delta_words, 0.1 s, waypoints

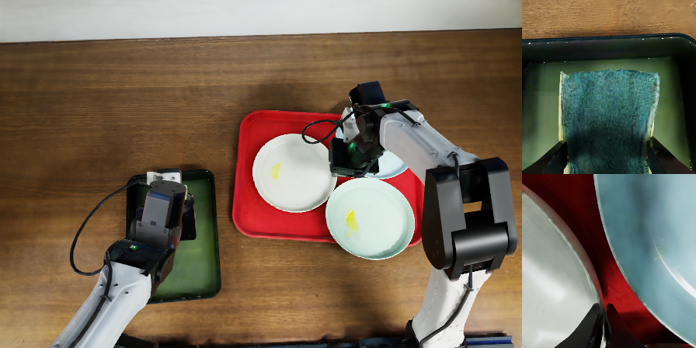R 167 872 346, -27 96 -2, 96 27 -3, 4. L -170 816 246, -6 80 60, 100 2 8, 39. Camera 898, 0 93 36, 100 0 0

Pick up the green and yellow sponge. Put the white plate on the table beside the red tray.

R tipaway 0 close 4 L right 18 up 42 away 9 tipaway 2 close 10
